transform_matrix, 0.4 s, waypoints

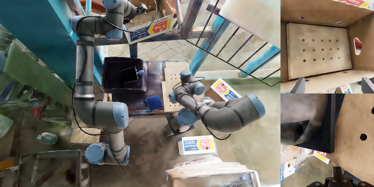R 90 -421 614, -53 -2 -85, 85 3 -53, 0. L 580 -203 1138, 26 -49 -84, -7 -87 49, 87. Camera -101 50 2031, 28 -11 -95, -36 -93 0
right matrix: -0.038 0.847 -0.530 0.090 0.999 0.034 -0.018 -0.421 0.003 -0.531 -0.848 0.614; gripper: 0.000
left matrix: 0.964 -0.072 0.256 0.580 0.065 -0.871 -0.486 -0.203 0.258 0.485 -0.835 1.138; gripper: 0.087

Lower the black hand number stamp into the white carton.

right matrix: -0.035 0.849 -0.528 0.093 0.999 0.028 -0.021 -0.429 -0.002 -0.528 -0.849 0.625; gripper: 0.040
left matrix: 0.964 -0.071 0.254 0.580 0.064 -0.872 -0.485 -0.202 0.256 0.484 -0.836 1.139
